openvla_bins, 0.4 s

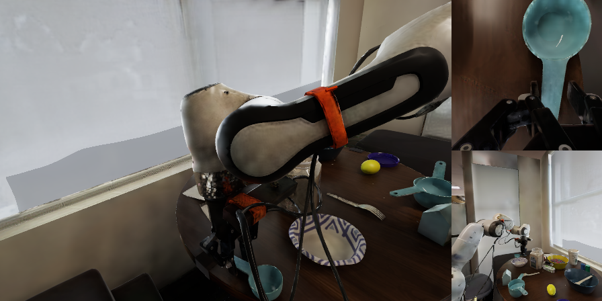R 28 226 480, 20 94 28, -73 33 -60, 37. Camera 420, -9 -91 -39

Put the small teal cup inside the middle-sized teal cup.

128 129 128 128 128 128 109
